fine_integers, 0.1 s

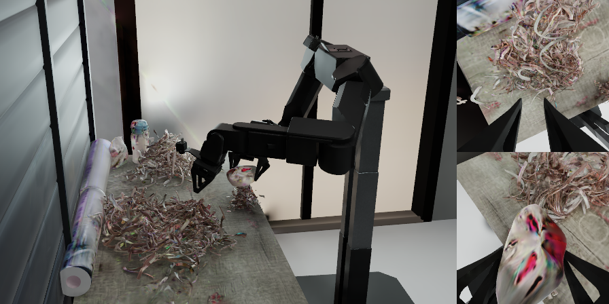R 336 93 144, 38 50 -78, 80 -60 1, 91. L 501 363 227, 34 -16 -93, -39 -92 1, 35. Camera 572 1780 848, -10 -93 -34, -99 11 0
33578,9292,14400,-24255,-12235,-8594,9108,50072,36338,22671,29420,-6024,5648,3518

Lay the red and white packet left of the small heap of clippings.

32989,12523,14702,-23843,-12620,-8518,5070,50086,36322,22655,29422,-6031,5650,3641
